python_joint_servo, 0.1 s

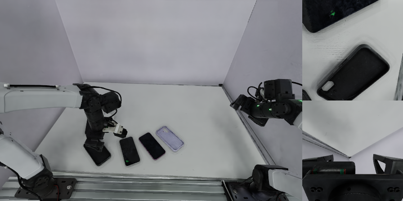R joints -1 50 43 -38 -3 32, 272 -399 202, 70 4 -71, 36 84 40, 99. L joints -47 86 60 -64 0 46, 170 218 110, -1 1 -100, -100 6 1, 95. Camera -198 11 652, 76 0 -65, 1 -100 2
right.servo_j([-0.019, 0.874, 0.749, -0.660, -0.047, 0.550])
right.gripper.move(0.099)
left.servo_j([-0.826, 1.508, 1.049, -1.120, 0.002, 0.805])
left.gripper.move(0.095)

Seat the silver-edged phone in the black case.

left.servo_j([-0.827, 1.511, 1.071, -1.129, -0.003, 0.752])
